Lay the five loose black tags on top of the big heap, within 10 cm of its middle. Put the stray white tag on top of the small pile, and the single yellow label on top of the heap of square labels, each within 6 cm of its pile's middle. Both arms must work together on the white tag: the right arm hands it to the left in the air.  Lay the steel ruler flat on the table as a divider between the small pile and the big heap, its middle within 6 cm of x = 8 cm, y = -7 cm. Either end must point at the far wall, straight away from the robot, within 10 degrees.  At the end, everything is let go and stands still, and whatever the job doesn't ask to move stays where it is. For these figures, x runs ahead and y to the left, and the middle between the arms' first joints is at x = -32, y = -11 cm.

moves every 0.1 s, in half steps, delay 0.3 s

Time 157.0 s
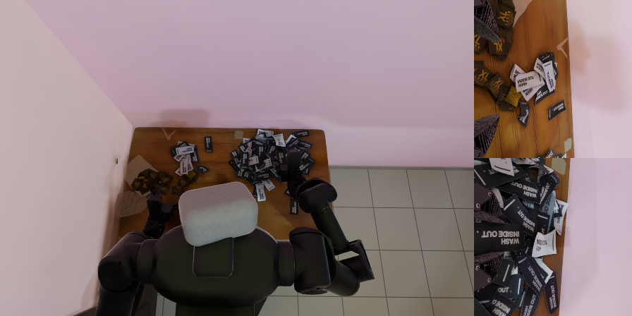C572 R552798350491573568599501513039e590732230 L432786312512557581599499486092e412715181

R499500504501500499517
R497490508503502500514
R497488511504500501506
R496488510
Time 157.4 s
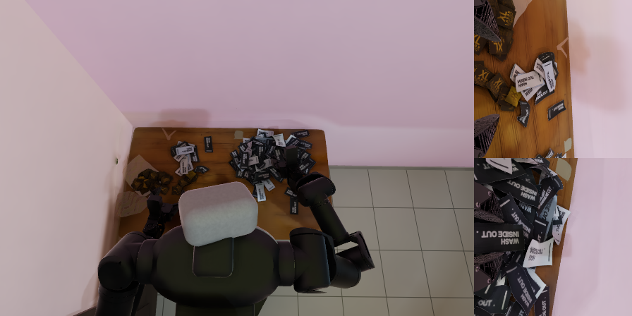C572 R551803353487573567598500520045e591732236 L432786312512557581599499486092e412715181

R500490508
R500492506
R500492506
R501494504
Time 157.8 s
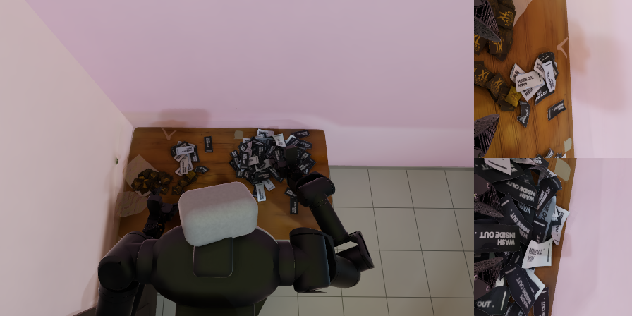C572 R550802354486572568598500520055e591732236 L432786312512557581599499486092e412715181

hold
hold
hold
hold
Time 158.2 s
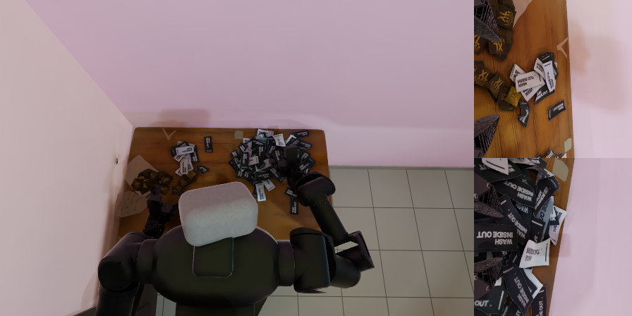C572 R550801354486572568598500520055e591732236 L432786312512557581599499486092e412715181

R503474492500496500500
R507448482499490501500
R528460445499466501500
R547488410499446501500
R568516384494438497500
R565522378493438498500
